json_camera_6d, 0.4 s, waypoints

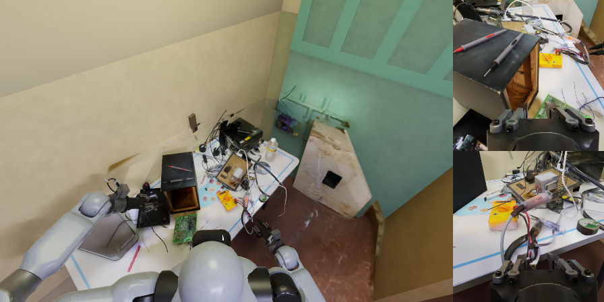R 161 405 1173, -36 -27 89, 92 -27 29, 35. L -325 251 987, 55 18 82, 61 58 -54, 28. Camera 1161, 2 -69 -72
{"right": {"position": [0.161, 0.405, 1.173], "rotation": [-0.168, -0.924, -0.344, 0.918, -0.274, 0.287], "gripper": 0.035}, "left": {"position": [-0.325, 0.251, 0.987], "rotation": [0.573, -0.794, -0.205, 0.610, 0.580, -0.540], "gripper": 0.028}}

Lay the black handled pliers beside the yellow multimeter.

{"right": {"position": [0.146, 0.393, 1.221], "rotation": [-0.169, -0.924, -0.342, 0.917, -0.274, 0.288], "gripper": 0.036}, "left": {"position": [-0.325, 0.251, 0.987], "rotation": [0.573, -0.793, -0.205, 0.609, 0.580, -0.541], "gripper": 0.028}}
